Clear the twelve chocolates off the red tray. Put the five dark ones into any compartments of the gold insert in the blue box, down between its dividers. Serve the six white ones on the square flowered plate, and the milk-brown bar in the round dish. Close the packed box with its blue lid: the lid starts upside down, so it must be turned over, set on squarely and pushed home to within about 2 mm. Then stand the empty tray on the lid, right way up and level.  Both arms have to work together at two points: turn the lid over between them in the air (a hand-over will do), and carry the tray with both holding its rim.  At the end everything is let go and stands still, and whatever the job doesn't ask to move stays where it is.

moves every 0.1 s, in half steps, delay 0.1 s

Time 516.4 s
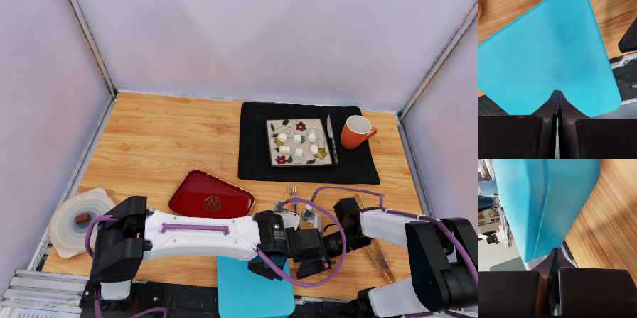C556 R548702295416551481545585527000 L525690294509597523592501460000

L504498500
L504498500
L502498500
L502498500
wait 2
L524498504500484498500
L547498509500468498500
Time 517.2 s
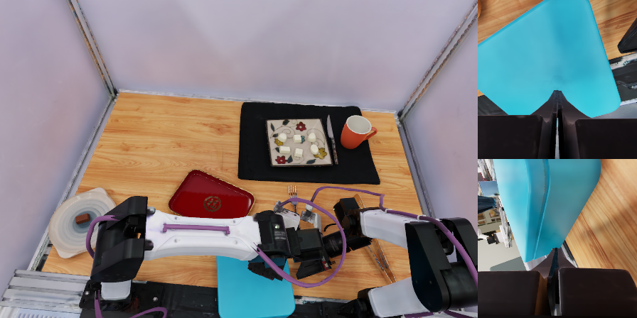C556 R548702295416550481545585527000 L526690294509597523592500461000

L561498512500456500500
L553504513500452502500
L523518509498464506500
L500528506498476506500
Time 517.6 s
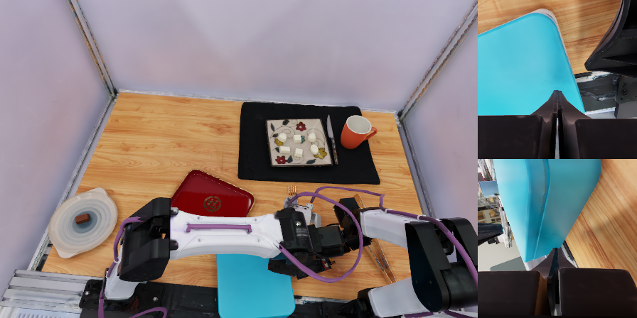C556 R548702295416550481545585527000 L539689296509596525598496480000

L488534503501488508500
L488534503500492506500
L490538505501496508500
L490542503501498508500
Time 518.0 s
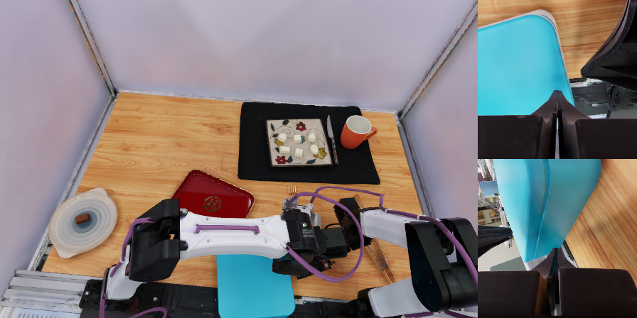C556 R548702295416550481545585527000 L539692296506597525599498484000

L494540504
L494538504
L494532504
L494532504
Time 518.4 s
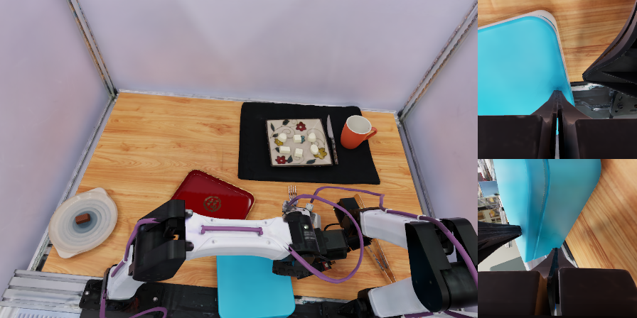C556 R548702295416550481545585527000 L539694296505597525599498485000

L494530504
L494530504
L492530505
L492530505
L492528503
L492524503
L492524503
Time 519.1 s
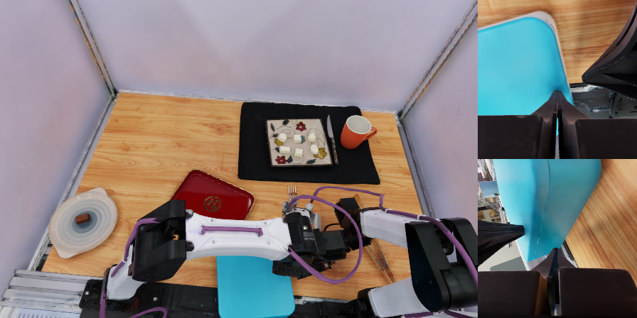C556 R548702295416550481545585527000 L539695296506597525599498485000

L492522503
L492522503
L492522503
L492524503
L492524503
L492524503
L492524503
L492524503
L494516502
L496508502
L498500500
L500492500
L500474500
L498456500
L498456500
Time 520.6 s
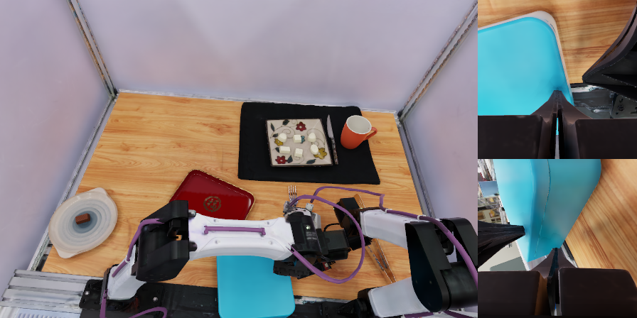C556 R548702295416550481545585527000 L540695296504597525599500485000

L496458498
L490464499
L490468497
L492468497
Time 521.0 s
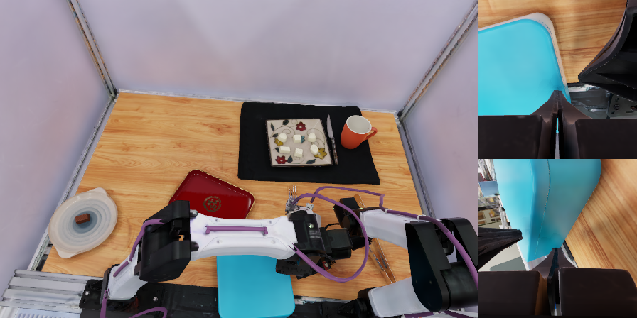C556 R548702295416550481545585527000 L540693296504597526599500485000

L492468497
L494470498
L494476498
L496482498
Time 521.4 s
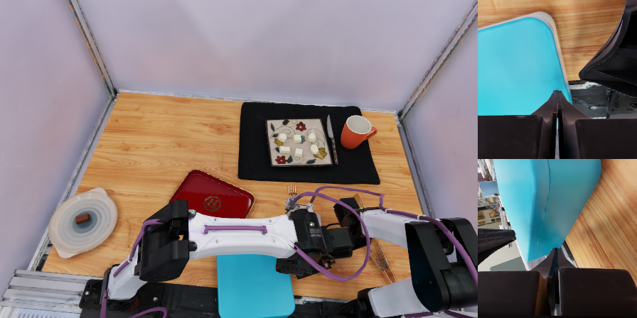C556 R548702295416550481545585527000 L540691296503597525599501485000

L498486498
L502488498
L504488500
L504488500
